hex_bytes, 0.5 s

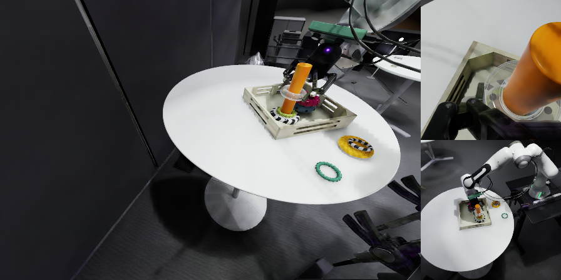R 276 245 452, -60 70 -39, -57 -3 82, 83. Camera 350, 1 72 69, 100 -1 0

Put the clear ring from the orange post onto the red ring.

AB97F45037ED7FF81182C
